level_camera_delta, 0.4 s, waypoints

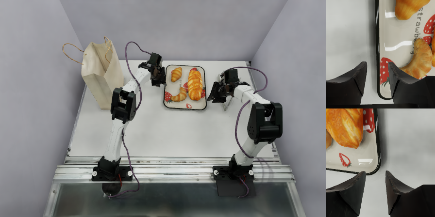R 294 884 571, -26 86 45, 93 35 -13, 33. L 7 897 691, 33 84 43, 94 -34 -5, 33. Camera 963, 1 87 50, 100 -1 0

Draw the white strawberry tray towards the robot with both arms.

R506503499506494500499 L500497500500499500499
